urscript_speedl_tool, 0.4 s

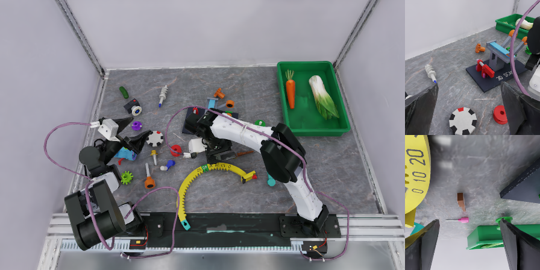R 69 884 427, 23 97 11, -20 -7 98, 77. L -249 742 450, 64 -15 76, 76 0 -65, 81. Camera 948, -4 88 48, 100 4 0

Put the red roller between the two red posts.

speedl(in_tool([0.080, 0.023, -0.040, -0.17, 0.24, 0.60]), a=5) # right
rq_move(7) # right
speedl(in_tool([0.000, 0.000, 0.000, 0.00, 0.00, 0.00]), a=5) # left
rq_move(0) # left
